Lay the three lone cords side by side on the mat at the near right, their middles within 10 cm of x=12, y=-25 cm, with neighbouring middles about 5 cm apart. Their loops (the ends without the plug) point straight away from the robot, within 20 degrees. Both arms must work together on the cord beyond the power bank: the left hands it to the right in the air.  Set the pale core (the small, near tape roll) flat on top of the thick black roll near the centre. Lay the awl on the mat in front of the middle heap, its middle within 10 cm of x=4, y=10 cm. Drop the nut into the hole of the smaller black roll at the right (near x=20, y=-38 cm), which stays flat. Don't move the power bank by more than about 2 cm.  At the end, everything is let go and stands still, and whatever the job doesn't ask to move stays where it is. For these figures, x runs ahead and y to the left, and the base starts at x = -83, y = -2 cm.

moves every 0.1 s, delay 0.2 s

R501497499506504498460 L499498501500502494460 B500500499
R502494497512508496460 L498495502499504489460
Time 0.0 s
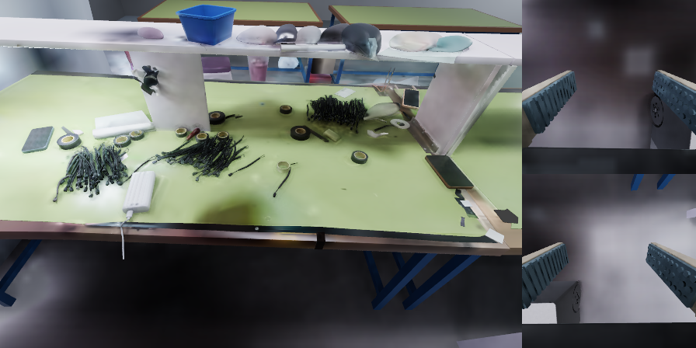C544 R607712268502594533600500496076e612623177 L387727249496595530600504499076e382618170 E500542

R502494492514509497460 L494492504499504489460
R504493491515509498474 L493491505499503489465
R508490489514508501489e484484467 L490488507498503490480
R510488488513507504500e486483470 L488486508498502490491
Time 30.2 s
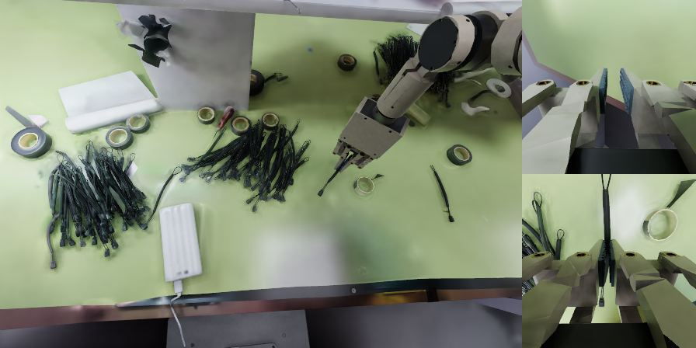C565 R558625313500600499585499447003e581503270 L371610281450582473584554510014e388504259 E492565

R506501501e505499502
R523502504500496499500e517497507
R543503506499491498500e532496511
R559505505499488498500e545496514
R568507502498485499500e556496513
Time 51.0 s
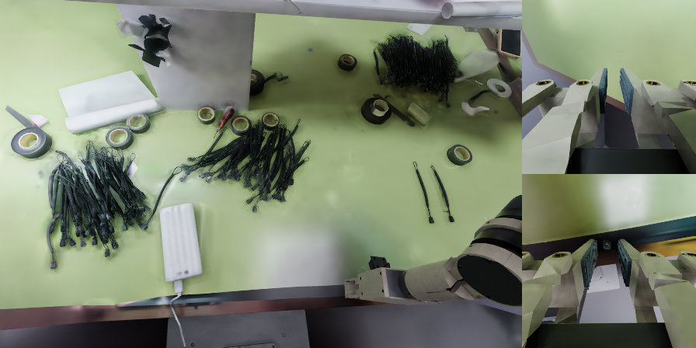C565 R563639247500600492599500490022e578497265 L371610281450582473584554510014e388504259 E492565

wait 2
R500501500e499501501
R500502500e499502501
R500503500e498503501
Re499502501
hold
R500502500
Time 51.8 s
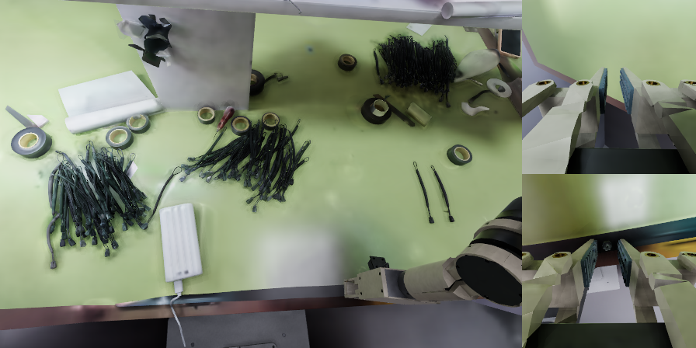C565 R562639247499600492600500490022e577497265 L371610281450582473584554510014e388504259 E492565

R500502500
hold
R500501500500500500485
R500501500500500500485
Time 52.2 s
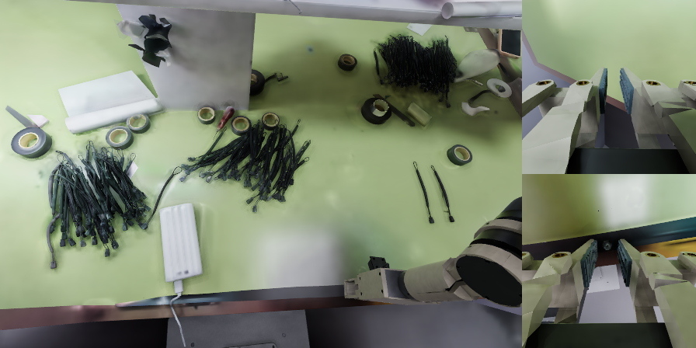C565 R562639247499600492600500490022e578497265 L371610281450582473584554510014e388504259 E492565

R501498501500500500490
R501498500
R500500500
R500500500
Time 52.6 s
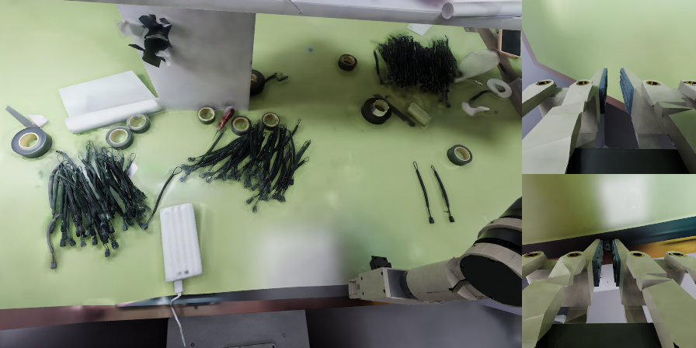C565 R563638247499600492599500490010e578496264 L371610281450582473584554510014e388504259 E492565

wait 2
R500489500
R500478500
R509469511505493501500
R519464522509486501500
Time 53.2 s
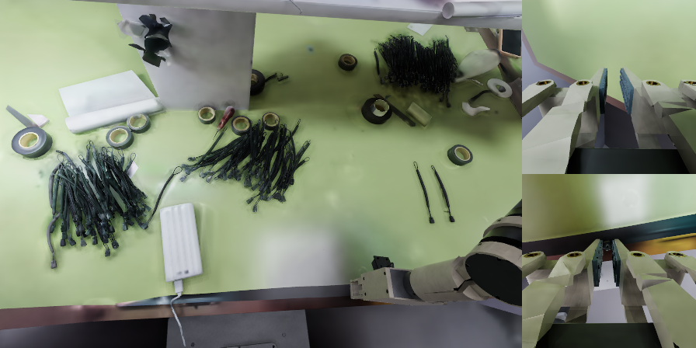C565 R563634247500600491600499490010e581492261 L371610281450582473584554510014e388504259 E492565

R513479515505492500500
R503495504
hold
hold
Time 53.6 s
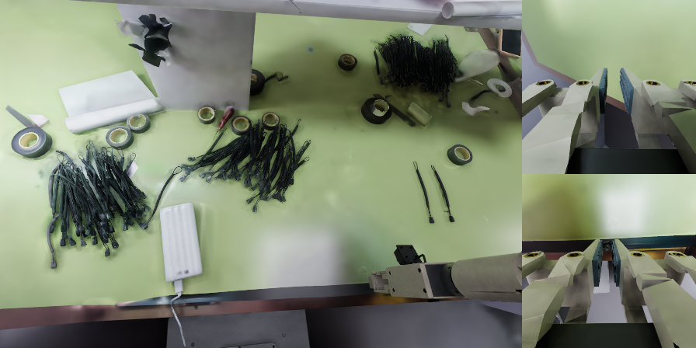C565 R568625252500600499600500502010e588483253 L371610281450582473584554510014e388504259 E492565

hold
R499500508501500501500e503500502
R500499530503502502500e513501508
R505497557505505504500e526503516
R515496579506507505500e538506521
R533497593507509504500e546510523
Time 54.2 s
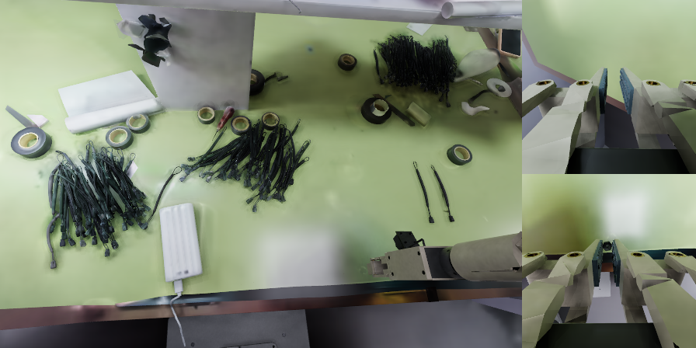C565 R569624262498600502600502500010e592484256 L371610281450582473584554510014e388504259 E492565

R556499598507511502500e553514523
R579502593507512500500e558519520
R597505580506512499500e558521515
R609508561504511497500e556523509
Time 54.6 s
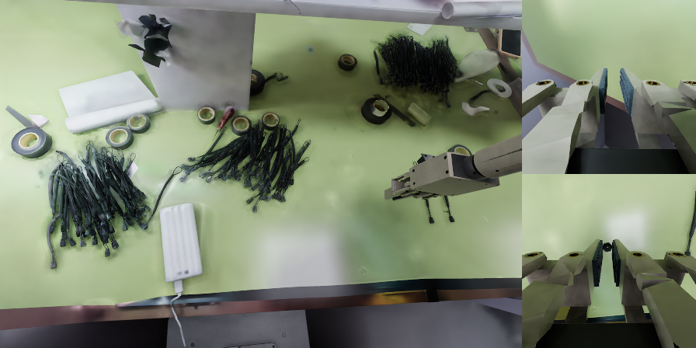C565 R589623301495599513599507487010e612488264 L371610281450582473584554510014e388504259 E492565

R611510541503510495500e551523504
R600510523502508495500e542521500
R578508510501505496500e531516498
R547505503500503498500e518510498
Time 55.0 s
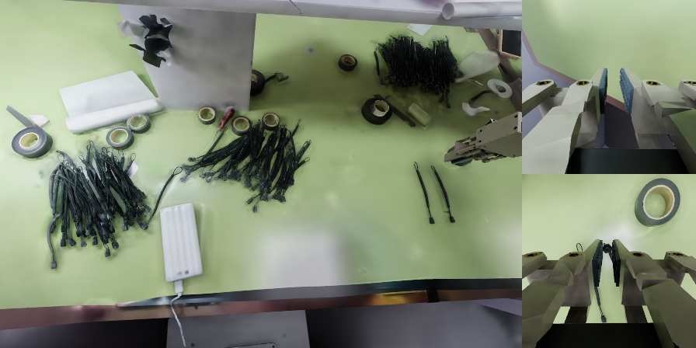C565 R635626323503598520596503473010e634497267 L371610281450582473584554510014e388504259 E492565

R517502501e507504500
R502501500
hold
hold
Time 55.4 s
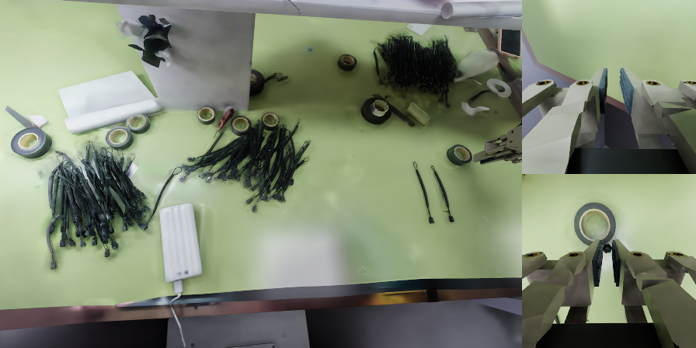C565 R652628324506598520595500470010e642502266 L371610281450582473584554510014e388504259 E492565

hold
R498505508e495506508
R493516522e486518520
R490519523e485521522
R494511510e492511511
R498503501
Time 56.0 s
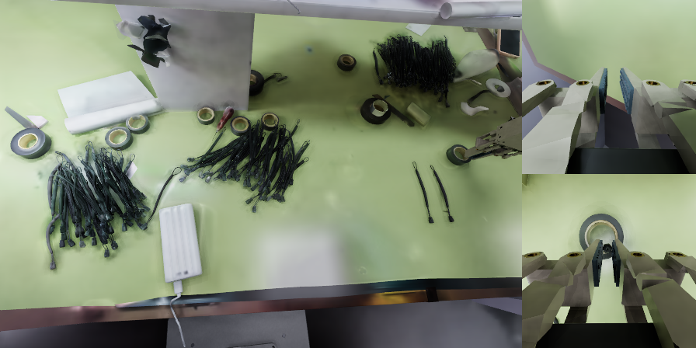C565 R650632330506598520595500469010e639505270 L371610281450582473584554510014e388504259 E492565

hold
hold
hold
R500500500500500500513
